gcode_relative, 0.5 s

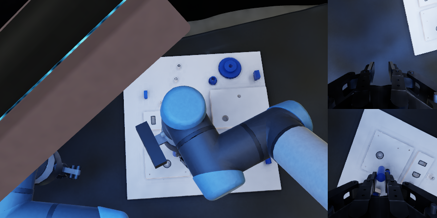R 401 -37 108, 0 0 -100, 99 17 0, 15. L 407 226 198, 9 -4 -100, -46 -89 0, 27. Camera 186 61 1058, 31 -9 -94, -29 -96 0

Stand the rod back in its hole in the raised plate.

T1 G91 G1 X43.4 Y-119.1 Z-5.1 A0.0 B0.1 C-26.1 S0.0
T2 G91 G1 X0.0 Y0.0 Z0.0 A0.0 B0.0 C0.0 S26.9
